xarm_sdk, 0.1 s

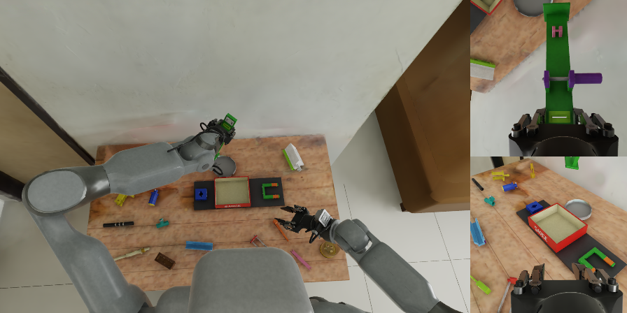R 349 -201 158, 42 58 -70, 81 -58 0, 47. L 628 -19 355, 69 -31 -65, 57 78 24, 40. Camera 48 -18 1272, 44 -2 -90, -4 -100 0
right.set_servo_cartesian([349.3, -201.4, 158.0, 179.6, -45.7, 54.6])
right.set_gripper_position(449)
left.set_servo_cartesian([628.4, -19.3, 355.5, 159.9, 46.0, 129.0])
left.set_gripper_position(381)

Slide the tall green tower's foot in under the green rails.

right.set_servo_cartesian([349.3, -201.5, 157.9, 179.6, -45.8, 54.6])
left.set_servo_cartesian([627.2, -34.0, 353.4, 159.7, 46.7, 126.3])
left.set_gripper_position(0)
